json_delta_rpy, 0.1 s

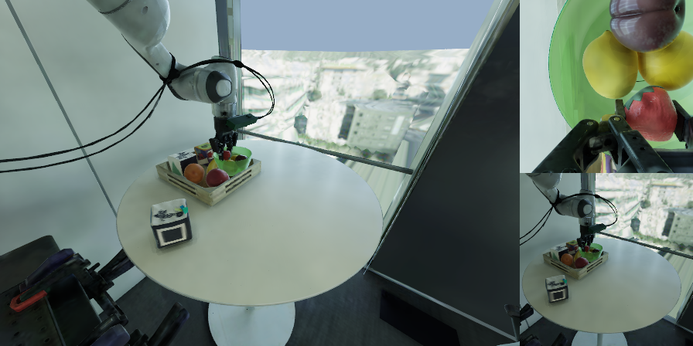R 719 133 65, -1 3 -100, -100 -2 1, 45. Camera 240 -365 377, 72 48 -50, 57 -82 3

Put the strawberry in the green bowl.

{"arm": {"position": {"x": 0.5, "y": 0.2, "z": 0.1}, "grip": 0.65}}
